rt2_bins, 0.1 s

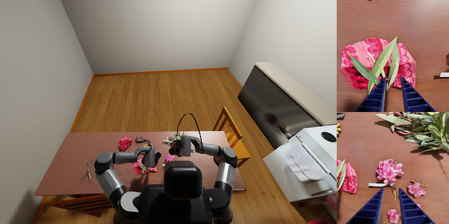R 375 -43 158, 33 17 -93, 12 -98 -14, 29. L 339 158 69, 28 8 -96, 8 -99 -7, 28. Camera -91 50 1168, 67 -4 -74, -4 -100 2

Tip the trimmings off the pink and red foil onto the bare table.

0 126 138 124 128 130 127 187 127 138 127 122 129 129 185
